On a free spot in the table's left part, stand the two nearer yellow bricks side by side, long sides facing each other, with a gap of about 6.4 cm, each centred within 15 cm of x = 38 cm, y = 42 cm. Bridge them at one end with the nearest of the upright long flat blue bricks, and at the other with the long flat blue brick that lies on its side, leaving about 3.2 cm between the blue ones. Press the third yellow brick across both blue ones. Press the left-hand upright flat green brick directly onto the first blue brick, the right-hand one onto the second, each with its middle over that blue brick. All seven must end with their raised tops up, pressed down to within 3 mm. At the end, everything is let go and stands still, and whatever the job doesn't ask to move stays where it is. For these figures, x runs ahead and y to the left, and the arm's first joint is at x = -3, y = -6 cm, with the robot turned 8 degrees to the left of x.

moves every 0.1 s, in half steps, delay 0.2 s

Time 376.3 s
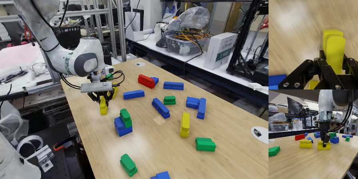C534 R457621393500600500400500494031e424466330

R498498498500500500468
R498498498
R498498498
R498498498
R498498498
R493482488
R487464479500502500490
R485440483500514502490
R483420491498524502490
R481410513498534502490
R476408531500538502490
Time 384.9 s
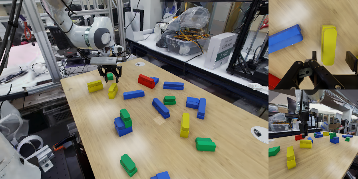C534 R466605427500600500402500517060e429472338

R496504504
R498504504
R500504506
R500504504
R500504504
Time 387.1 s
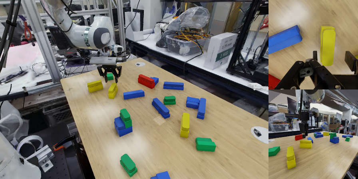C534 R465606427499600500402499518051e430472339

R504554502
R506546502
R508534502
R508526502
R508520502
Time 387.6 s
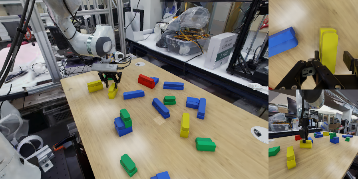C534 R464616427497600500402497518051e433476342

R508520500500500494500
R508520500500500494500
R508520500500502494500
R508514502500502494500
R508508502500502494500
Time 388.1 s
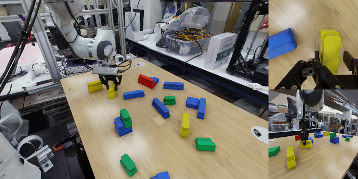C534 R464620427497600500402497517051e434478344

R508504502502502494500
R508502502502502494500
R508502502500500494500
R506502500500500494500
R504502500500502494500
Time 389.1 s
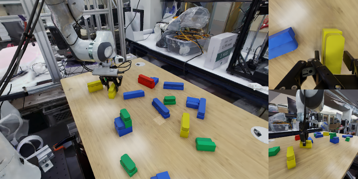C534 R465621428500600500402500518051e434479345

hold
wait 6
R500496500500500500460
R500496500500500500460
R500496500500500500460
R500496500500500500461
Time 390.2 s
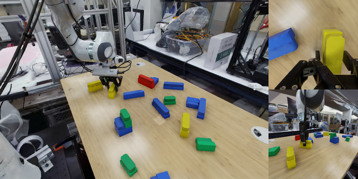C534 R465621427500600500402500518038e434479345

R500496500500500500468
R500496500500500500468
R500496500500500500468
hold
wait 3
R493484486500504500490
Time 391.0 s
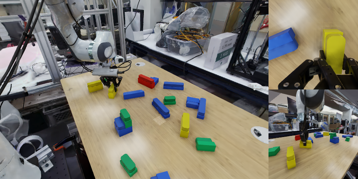C534 R465621428500600500402500518031e434478345

R487468475500506500490
R474462471500522500490
R464460472500536502490
R457468476500546502490
R451478481500550504490
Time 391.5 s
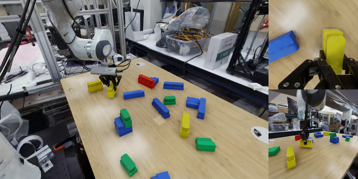C534 R464617425501600500403501526031e432476343

R453488482498552504490
R457492486498552504490
R461496488500552502490
R463496490500554502490
R463498490500554502490
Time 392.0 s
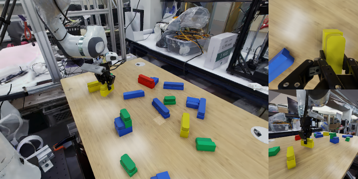C534 R457614424501600500416501554031e427472340

R464498492502554504490
R462500492502554504490
R462500492502554502490
R457506490502552502490
R455510490502546502490
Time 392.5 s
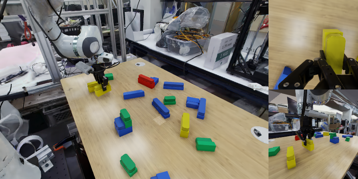C534 R450614422501600499438501579031e423471340

R464510492502536504490
R476516493502522504490
R488518497502514502490
R494522496500508502490
R494524500
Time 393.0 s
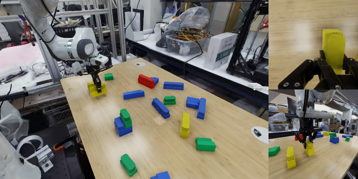C534 R445616421501600500455501589031e421470340

R494526502
R494528504
R496530504
R498526506
R498522506
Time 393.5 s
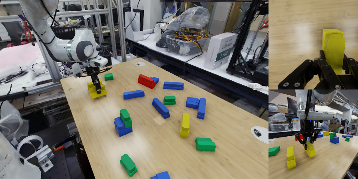C534 R444618420501600500456501590031e421471341

R498520508
R498518508
R498516508
R500516508
R500516508
R500514508
R499510510
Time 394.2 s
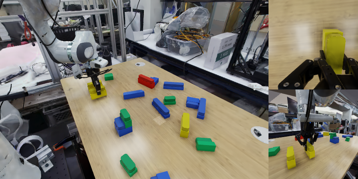C534 R444619420501600500456501590031e421472342

R499506510
R500502508
hold
hold
hold
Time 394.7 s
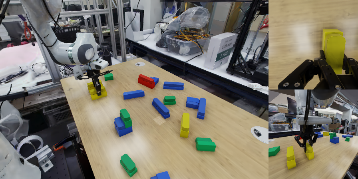C534 R444621422500600500457500590031e421473343

R500498496
R498498496
R498498496
R498498496
R498498496
R500498496
R500498496
R500498496
R500498496
R500498496
R500498496
R500498496
R500498496
R500498496
R500498496
R500498498500500500528
R500498500500500500528
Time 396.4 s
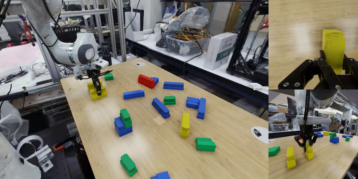C534 R444621421500600500457500590031e421473343

R495480488500500500528
R493462476500500500521
R499438476500496500512
R507420478502490500500
R531424476502482500500
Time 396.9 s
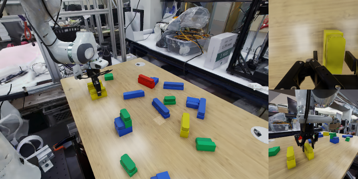C534 R444618420500600499456501590060e420471341

R553436471502474500500
R570456468500468500500
R581472470500464500500
R585486474500460502500
R585492477500458502500
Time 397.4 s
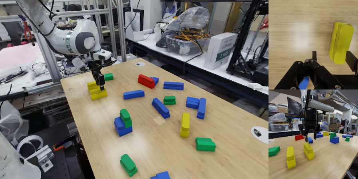C534 R453606415501600500442501582060e420466332

R587496481500456502500
R589496487500456500500
R590498489502454500500
R592502489500452500500
R591508485500452500500
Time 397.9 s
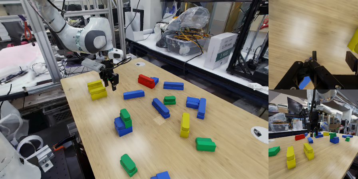C534 R469604409500600500422500562060e423465329

R593512485500450500500
R595514485500450500500
R597514485500450502500
R597514485500450502500
R597514487500450502500
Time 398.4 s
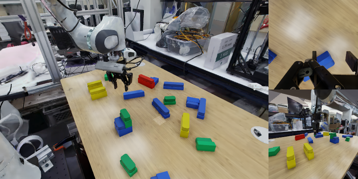C534 R485604402500600500406500534060e428466328

R597516487500450500500
R595516487500452500500
R597518487500452500500
R597516487500452502500
R599518487500454500500
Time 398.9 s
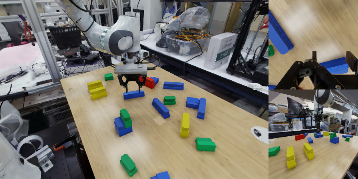C534 R501604396500600500400500503060e434469327

R601518487500456500500
R601520487500458500500
R596522489500462500500
R578522496500472500500
R568526500500478500500
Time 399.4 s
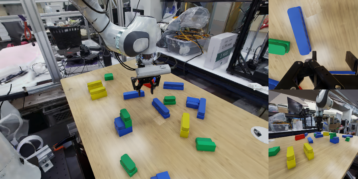C534 R517604389499600500403499476060e441472327

R560528503500482500500
R556528503500484500500
R552526501498488498500
R548524501498490498500
R542524502498492498500
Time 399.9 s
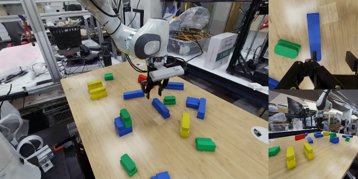C534 R525606387499600501406499465060e446475327

R540522502498492498500
R540522502498492498500
R540522500498492498500
R538520500498492498500
R534520502498494498500
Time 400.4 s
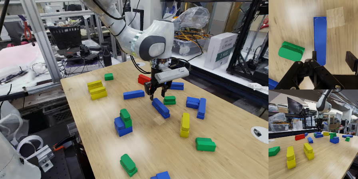C534 R528607386498600501408499461060e449477327

R528518505
R524516507
R522516507
R520514507
R520514505
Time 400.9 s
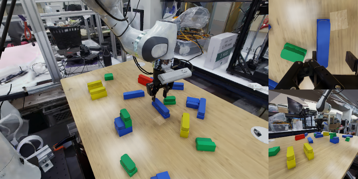C534 R530608386498600501409498459060e451478327

R518514505
R514512503
R508506504
R502502502
hold
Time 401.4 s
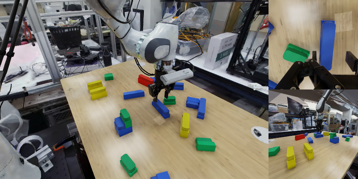C534 R533610386499600500410499457060e453480327

R496496500
R496496500
R498496498
R498496498
R498496498
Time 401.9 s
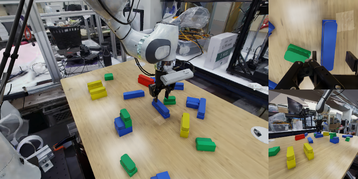C534 R533610387499600500409499459060e453480328

R498496498
R498496498
R498496498
R498496498
R498496498
R498498496
R496500496
R496500496
R496500496
R498518496500500500491
R500536498500502500492
R502552500500502498494
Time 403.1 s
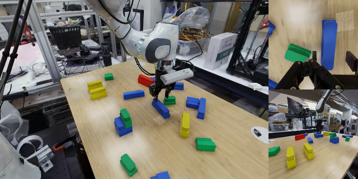C534 R533610387499600500409499459058e453480328

R508562502
R512566505
R512562507
R515546509
R515538509
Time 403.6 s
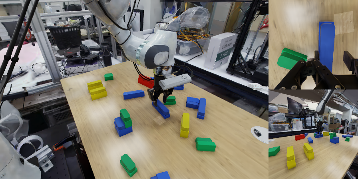C534 R531617385498600499409498459052e455482328

R515532511
R515532511
R513534509
R513536509
R512536507
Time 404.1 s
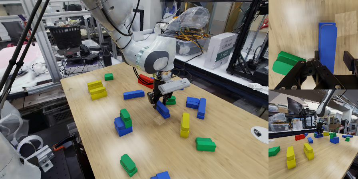C534 R531621385498600499409498459052e457484329

R512530507
R515524509
R515520509
R515518509
R515516509
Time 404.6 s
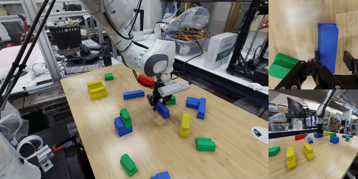C534 R531623385498600499409498459052e457486330

R515518509
R512516507
R510512507
R508506506
R506500504
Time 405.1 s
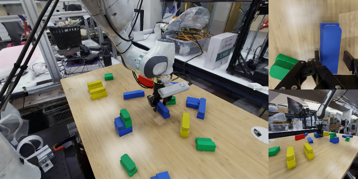C534 R532625385499600500409499459052e458486331

R504498502
hold
hold
hold
hold
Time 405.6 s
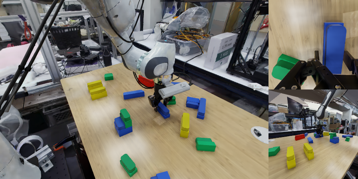C534 R533626386500600500409500459052e458487331

R498500498500500502460
R498500498500500502460
R498500498500500502460
R498500498500500502461
R498500498500500502468
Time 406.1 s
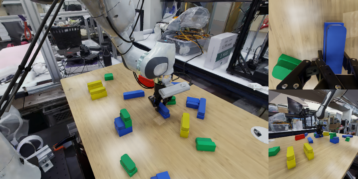C534 R533626386500600500409500459032e458487331

R498500498500500502468
R498500498500500502468
hold
hold
hold
hold
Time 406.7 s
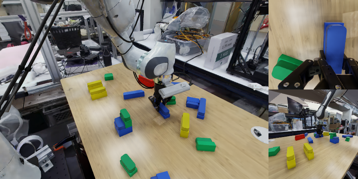C534 R533626386500600500409500459031e458487331

R486482497
R472466491
R450456501
R428446510
R413444523
R405446529
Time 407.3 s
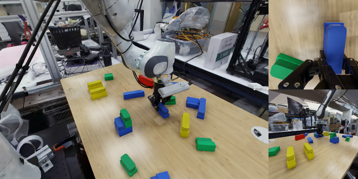C534 R530623387499600500409499459031e456485331

R404452531
R406458531500500498490
R407462531
R411464531
R411464529
